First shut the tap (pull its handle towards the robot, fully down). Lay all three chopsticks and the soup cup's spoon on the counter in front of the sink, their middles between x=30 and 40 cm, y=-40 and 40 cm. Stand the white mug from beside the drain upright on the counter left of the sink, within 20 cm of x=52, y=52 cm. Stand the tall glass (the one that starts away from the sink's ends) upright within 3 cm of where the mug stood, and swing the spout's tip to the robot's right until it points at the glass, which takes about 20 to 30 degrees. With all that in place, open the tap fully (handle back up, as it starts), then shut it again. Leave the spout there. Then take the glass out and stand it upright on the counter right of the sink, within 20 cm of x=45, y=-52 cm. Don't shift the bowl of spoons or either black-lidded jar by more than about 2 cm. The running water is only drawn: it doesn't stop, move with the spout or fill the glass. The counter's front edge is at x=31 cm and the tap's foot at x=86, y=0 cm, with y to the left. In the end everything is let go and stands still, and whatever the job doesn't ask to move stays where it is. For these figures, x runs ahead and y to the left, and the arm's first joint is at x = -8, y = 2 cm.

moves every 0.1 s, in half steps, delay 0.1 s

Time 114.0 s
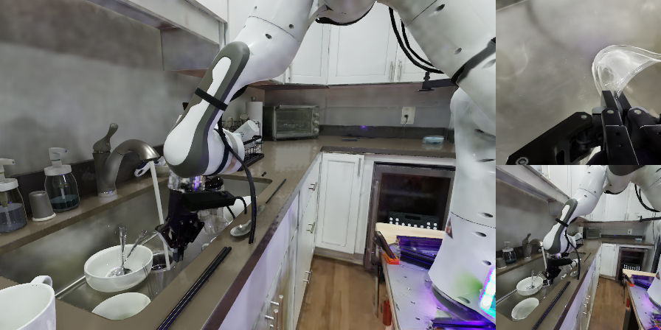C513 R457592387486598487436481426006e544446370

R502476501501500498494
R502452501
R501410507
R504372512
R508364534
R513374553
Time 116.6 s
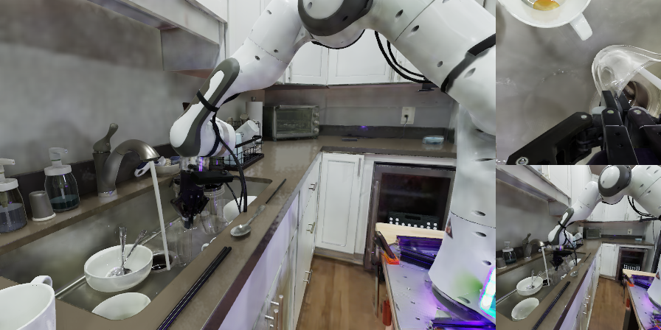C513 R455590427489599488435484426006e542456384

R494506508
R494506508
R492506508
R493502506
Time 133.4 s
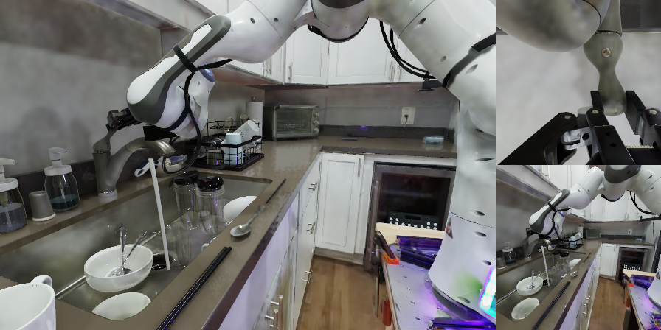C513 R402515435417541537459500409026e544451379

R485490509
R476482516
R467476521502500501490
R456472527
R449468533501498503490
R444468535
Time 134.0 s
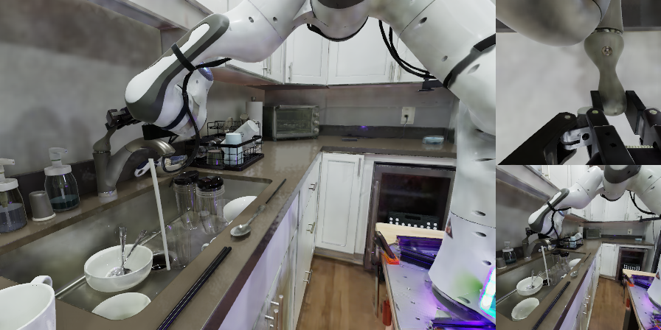C513 R401514435417541538459500409026e543451378

R442472536
R449476533
R452482532497500492490
R457486530492500482490
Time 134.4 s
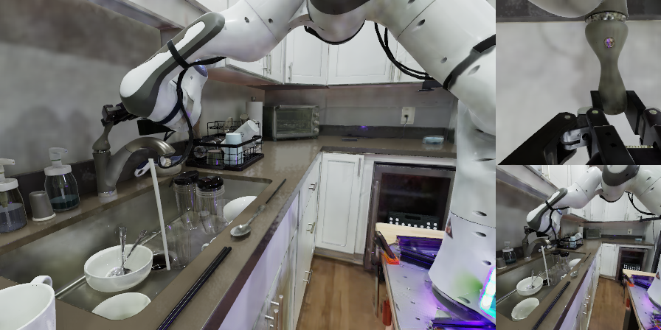C513 R397511438417541537459500409026e542453377

R460490529487500473490
R466494525486500470490
R469496522486500470490
R474498520488500471490
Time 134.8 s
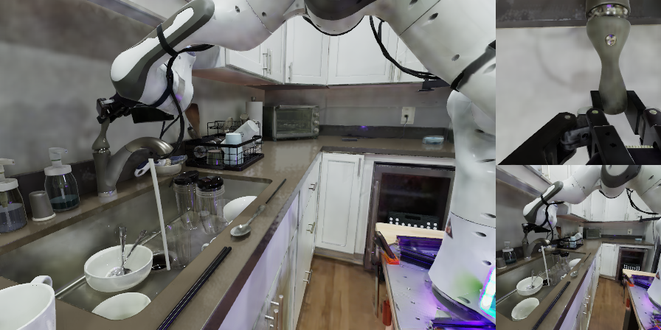C513 R393510440423553534459500409026e539453370

R477498519491500475490
R477500519492500477490
R480500516496500483490
R483500515498500488490
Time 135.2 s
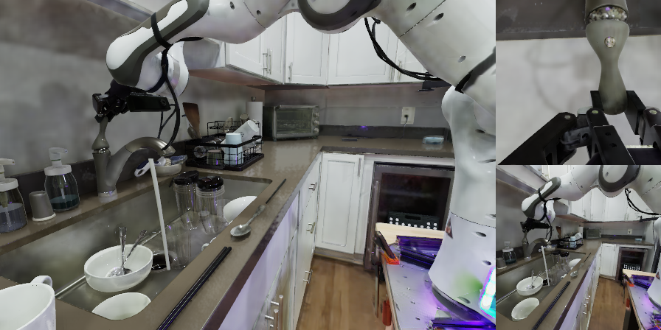C513 R392509440429564531459499409026e537455368

R486500514500500494490
R488502512
R488502512
R489502511
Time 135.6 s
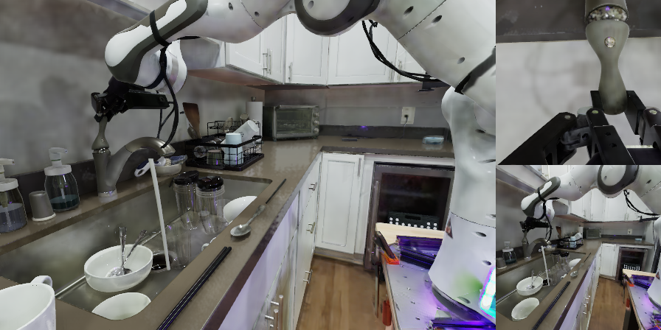C513 R391509441431566530459498409026e536456368

R491502511
R491502511
R491502511
R491502511
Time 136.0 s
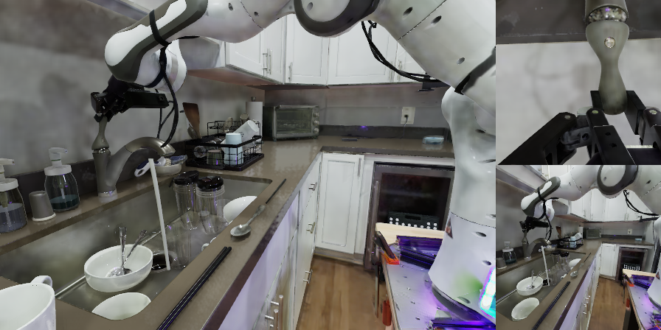C513 R391509441432567530459498409026e536456368

R491502511
R491502511
R491502511
R507504499
R522508488503500497490
R534514482
R545518475502500494490
R554524470499498493490
R561528467498498490490
R566534462498498490490
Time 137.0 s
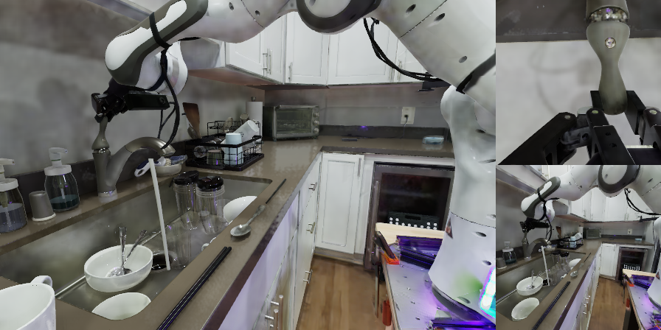C513 R392510440431565532458500409026e537455367

R568538461498496490490
R562536465496496490490
R560536466499496497490
R555536467504494506490
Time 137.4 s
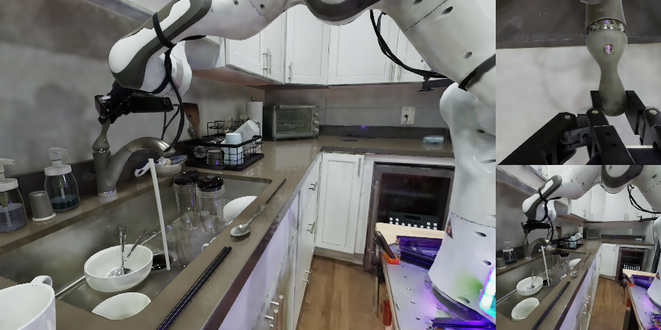C513 R395511439431564533457500410026e538452365

R552534470504494506490
R549536471505494509490
R547536470506494511490
R545536471509494515490
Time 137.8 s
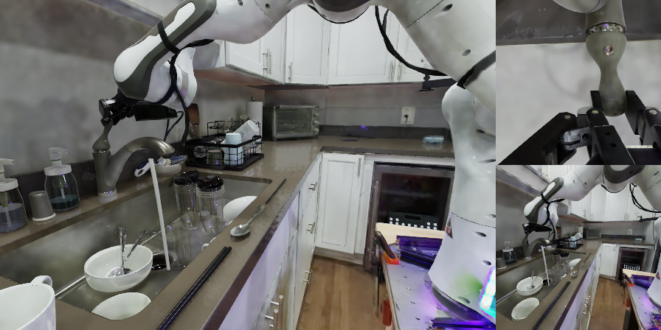C513 R398512438425556535457499410026e540450367

R542536472510494517490
R539534475509494515490
R534532475510494513490
R527528477508494506490
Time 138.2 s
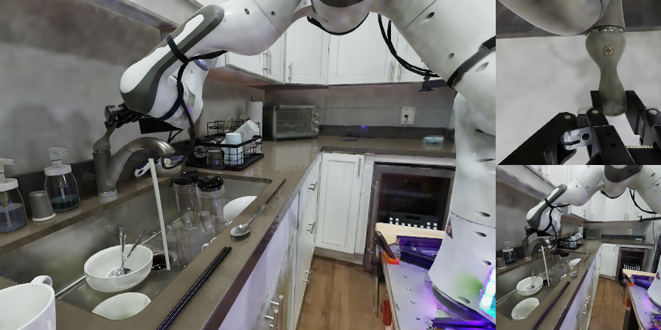C513 R400514437419545538457497410026e543450374

R524524480507494499490
R518522482507494494490
R518520482505494493490
R518520482505494493490
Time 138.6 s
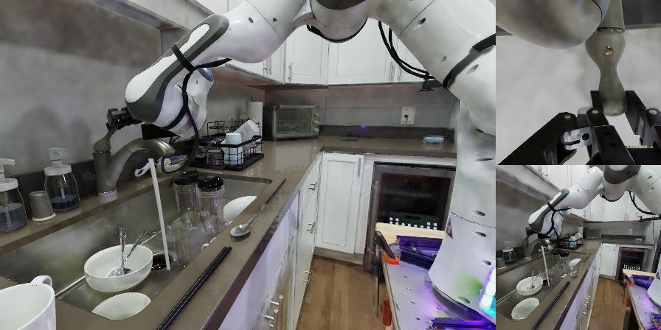C513 R401514436417541538457497410026e543451378

R518520482505494493490
R516520483503494493490
R513516484503496493490
R512514486501496492490
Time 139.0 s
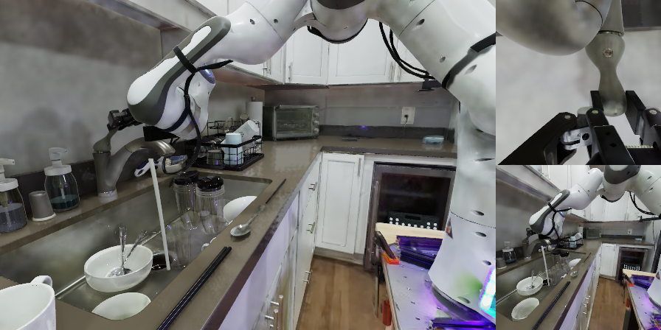C513 R402515436417540538458498409026e544451379

R512514486501496492490
R512514486501496492490
R512514486501496492490
R512514486501496492490
R512514486501496492490
R512514486501496492490
R512514486501496492490
R512514486501496492490
R512514486501496492490
R506508492501496492525
R501500498501496492526
R503498497501496492525
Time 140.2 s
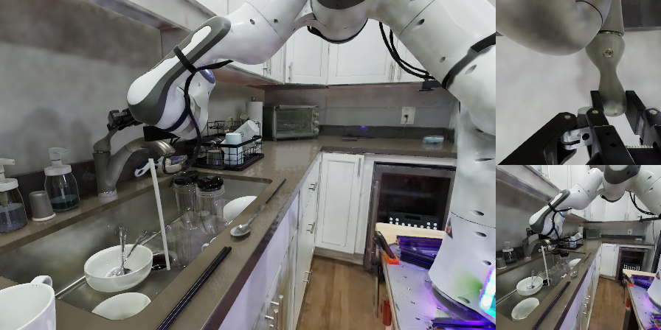C513 R402516436417541538458498409030e544451379

R503486499502498496518
R518464488503498499509
R535452478
R556440465503498497500
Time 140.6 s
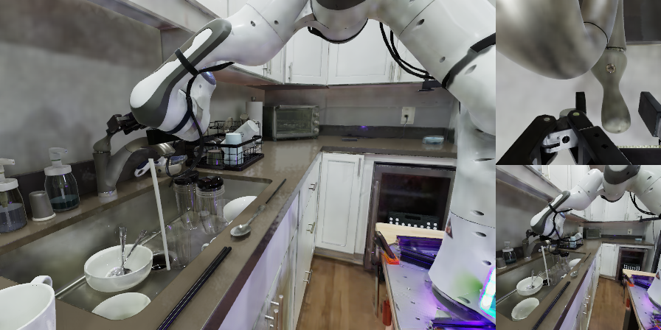C513 R404519436418544537459499409052e545450379

R573428455502496494500
R583432441502492486500
R590440434502490475500
R592464430501486466500
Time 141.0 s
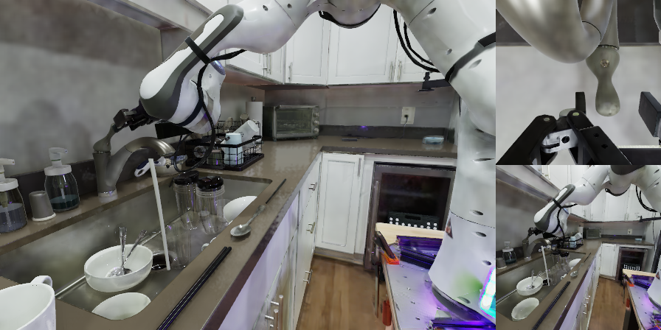C513 R411515432419547536461502408052e550443376

R592480430501486461500
R588494428501486461500
R585504431501486461500
R577516435500486463500
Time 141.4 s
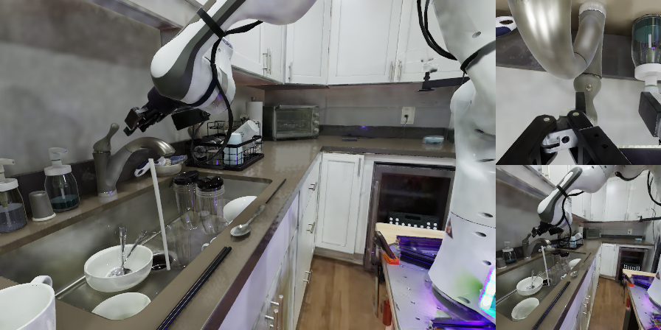C513 R423518424428563531469511406052e557433365

R570524440500486463500
R560534449498486462480
R553540457498488464480
R541546463498488464482
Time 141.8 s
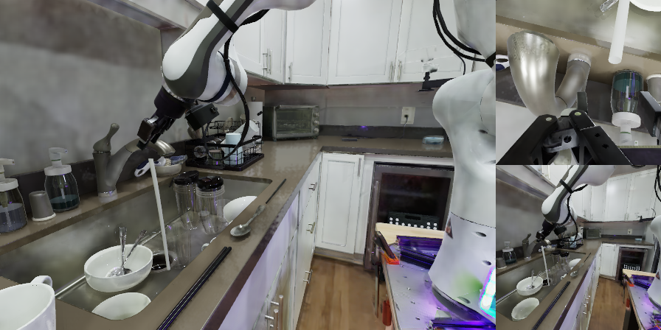C513 R433526417442577527479518404044e560429356

R534548466499488467493
R526552470499488467500
R520556474500488468500
R514558476501488466500
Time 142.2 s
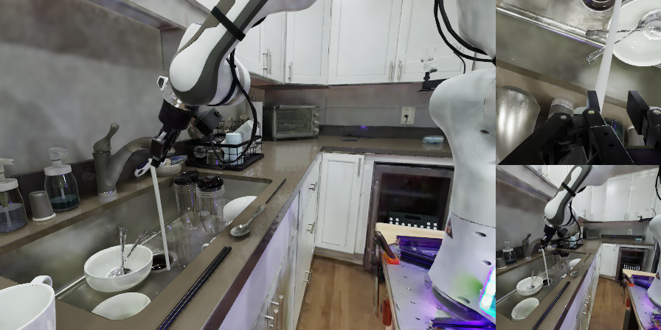C513 R441538413457588522490520403032e559430354

R509556478501488466500
R502554479503488467500
R497554481503488467500
R495554481504486465500
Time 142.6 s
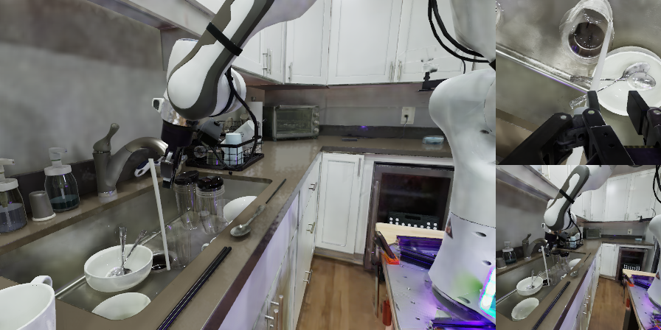C513 R448551409475595520501521402032e555433353

R494554482504486465500
R482530486503488477500
R477526488502490484500
R476522490504490486500
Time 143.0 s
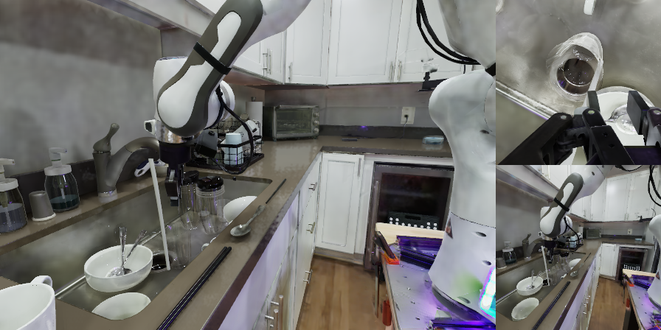C513 R452563408491598520509520403032e549438351

R476520490501490487500
R473510491502492490500
R468506493502494496500
R467500497
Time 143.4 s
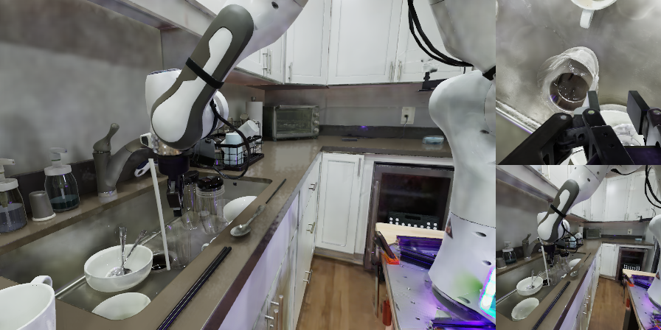C513 R454569407498598520514520403031e545442351

R467498497
R466496499
R464494498498496504500
R460494496498496506500
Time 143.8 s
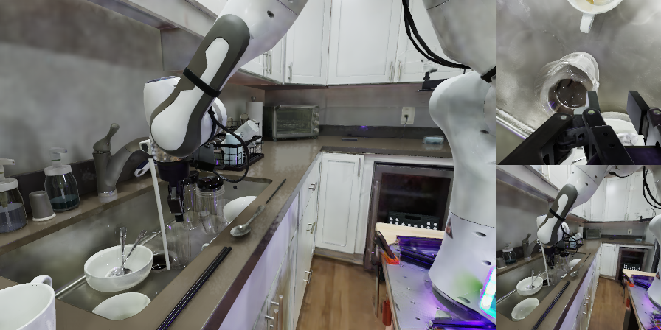C513 R455573408500598521514521403031e543444351

R460494496500496506500
R459488494500496506500
R460484492499496508500
R458480491499496508500
